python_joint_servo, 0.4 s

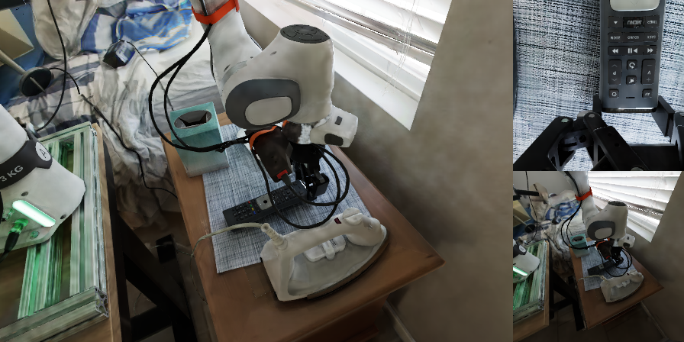R joints -17 42 1 -128 -7 169 -6, 487 -136 17, -2 0 -100, 4 100 0, 52. Camera 280 -498 542, 19 65 -73, 90 -41 -13
arm.servo_j([-0.300, 0.735, 0.012, -2.232, -0.125, 2.958, -0.109])
arm.gripper.move(0.052)

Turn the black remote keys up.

arm.servo_j([-0.315, 0.740, 0.023, -2.245, -0.133, 2.989, -0.132])
arm.gripper.move(0.064)
